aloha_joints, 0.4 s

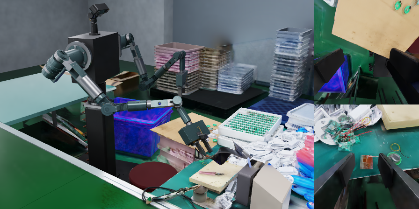R joints -45 91 65 -52 -21 64 55, 764 -293 23, 66 -34 -67, -47 -88 0, 40. L joints -110 -88 102 -115 -9 132 -17, 432 420 71, 1 -2 -100, 1 -100 2, 80. Camera 1027 -1740 801, -32 88 -34, 94 34 0
[-1.915, -1.535, 1.776, -2.000, -0.151, 2.308, -0.296, 1.00, -0.780, 1.582, 1.139, -0.913, -0.358, 1.113, 0.963, 0.50]

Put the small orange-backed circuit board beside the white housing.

[-1.915, -1.535, 1.776, -2.000, -0.151, 2.308, -0.296, 1.00, -0.773, 1.584, 1.143, -0.879, -0.363, 1.088, 0.968, 0.18]
